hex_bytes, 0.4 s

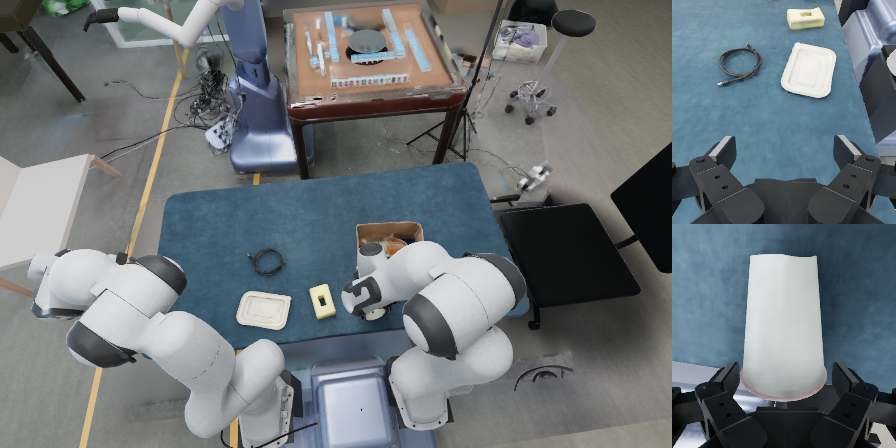R 111 1190 327, 10 94 -31, 95 0 30, 81. L -596 1037 387, 70 71 9, 13 0 -99, 85. Camera 1233, -2 86 50, 100 3 0

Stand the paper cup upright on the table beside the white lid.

8257EB8D68107FF8040A8800800800800800800000
